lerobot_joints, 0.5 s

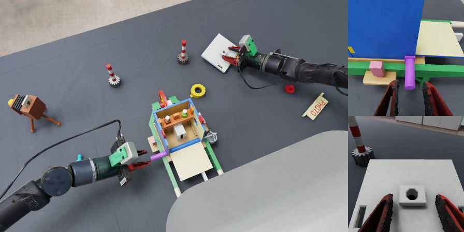R joints 6 135 -118 -43 18 26, 623 -342 37, 81 50 -31, 52 -85 -1, 41. L joints -11 130 -68 -25 27 63, 359 85 104, -2 -87 -48, -100 3 0, 24. Camera 169 79 783, 37 -16 -91, -40 -92 0
{"right_j1.pos": 6.2, "right_j2.pos": 135.3, "right_j3.pos": -117.8, "right_j4.pos": -42.6, "right_j5.pos": 17.9, "right_j6.pos": 25.6, "right_grip.pos": 43, "left_j1.pos": -11.0, "left_j2.pos": 130.4, "left_j3.pos": -68.2, "left_j4.pos": -24.6, "left_j5.pos": 27.3, "left_j6.pos": 62.7, "left_grip.pos": 25}

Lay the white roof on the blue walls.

{"right_j1.pos": 6.8, "right_j2.pos": 137.6, "right_j3.pos": -120.8, "right_j4.pos": -45.0, "right_j5.pos": 18.4, "right_j6.pos": 28.1, "right_grip.pos": 0, "left_j1.pos": -11.0, "left_j2.pos": 130.4, "left_j3.pos": -68.2, "left_j4.pos": -24.6, "left_j5.pos": 27.3, "left_j6.pos": 62.7, "left_grip.pos": 26}
